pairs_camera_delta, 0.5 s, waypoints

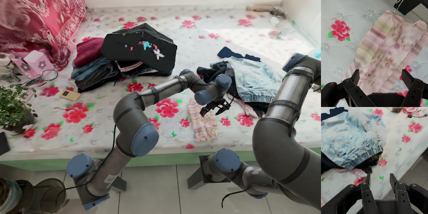R 766 -102 775, 28 23 93, 74 56 -37, 43. L 310 38 1007, -1 55 83, -81 49 -33, 88. Camera 992, 0 -55 -84

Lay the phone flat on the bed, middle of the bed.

R: position x=+0 y=+0 z=+0 grip=-1 | L: position x=+0 y=-10 z=-14 rotation rx=+0.5 ry=+0.1 rz=-0.1
